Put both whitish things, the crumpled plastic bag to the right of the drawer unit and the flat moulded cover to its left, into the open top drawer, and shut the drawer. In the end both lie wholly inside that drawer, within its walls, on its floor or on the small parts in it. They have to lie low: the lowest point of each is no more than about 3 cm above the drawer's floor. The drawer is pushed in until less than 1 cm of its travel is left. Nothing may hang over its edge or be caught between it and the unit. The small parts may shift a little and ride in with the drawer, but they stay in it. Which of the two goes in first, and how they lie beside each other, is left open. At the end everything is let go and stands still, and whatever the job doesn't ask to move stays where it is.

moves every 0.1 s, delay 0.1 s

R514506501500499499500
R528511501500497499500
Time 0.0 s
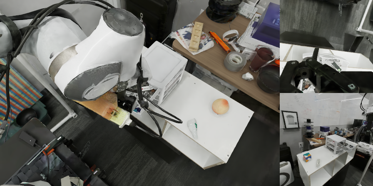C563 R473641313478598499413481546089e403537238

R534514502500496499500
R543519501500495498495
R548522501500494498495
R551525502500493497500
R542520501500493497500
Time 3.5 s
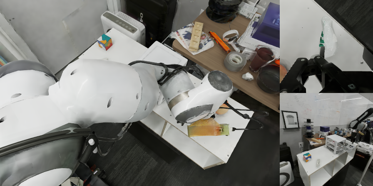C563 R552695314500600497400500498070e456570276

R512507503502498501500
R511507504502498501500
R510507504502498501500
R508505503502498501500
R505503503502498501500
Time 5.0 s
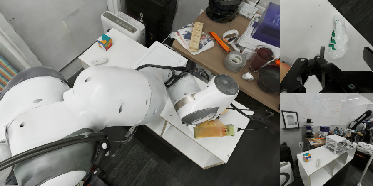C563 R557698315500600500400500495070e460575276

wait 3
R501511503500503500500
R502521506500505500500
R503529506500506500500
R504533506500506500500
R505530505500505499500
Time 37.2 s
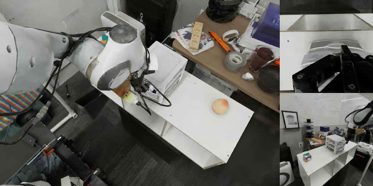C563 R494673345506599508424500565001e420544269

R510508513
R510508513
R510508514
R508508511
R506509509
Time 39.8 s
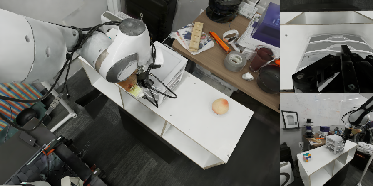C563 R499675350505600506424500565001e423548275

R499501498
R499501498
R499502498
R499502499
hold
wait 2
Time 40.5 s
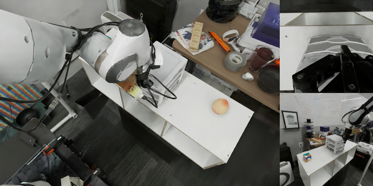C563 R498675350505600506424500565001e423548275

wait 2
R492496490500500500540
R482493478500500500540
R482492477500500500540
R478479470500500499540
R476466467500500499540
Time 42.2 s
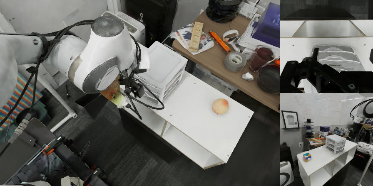C563 R486660337505600507423499564089e414538253

R503499500
R503499502
R502499503
R502499503
R501500502
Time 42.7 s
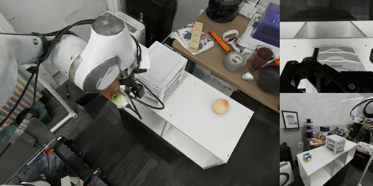C563 R487660336505600506424500565089e414538253

R501501501
R501502500
hold
hold
hold
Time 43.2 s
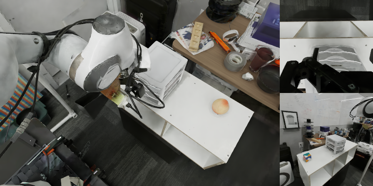C563 R487660337505600506424500565089e414539254

hold
hold
hold
hold
hold
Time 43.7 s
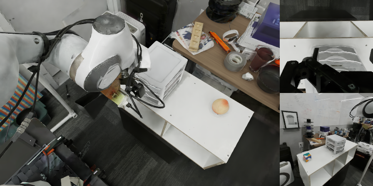C563 R487660337505600506424500565089e414539254

hold
hold
hold
hold
hold
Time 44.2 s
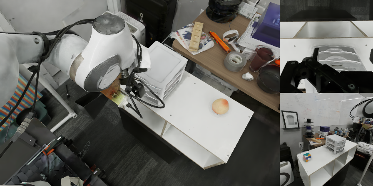C563 R487660337505600506424500565089e414539254

hold
hold
hold
hold
hold
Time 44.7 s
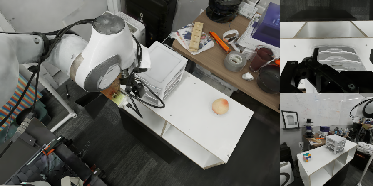C563 R487660337505600506424500565089e414539254

done
